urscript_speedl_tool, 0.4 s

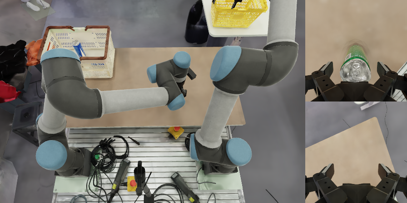R 354 622 833, -1 100 -1, 92 0 -38, 85. L 134 930 511, 1 100 0, 55 -1 -83, 85. Camera 1045, 1 90 43, 100 -1 0

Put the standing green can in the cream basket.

speedl(in_tool([0.000, 0.000, 0.000, 0.00, 0.00, 0.00]), a=5) # right
rq_move(0) # right
speedl(in_tool([0.000, 0.000, 0.000, 0.00, 0.00, 0.00]), a=5) # left
rq_move(120) # left
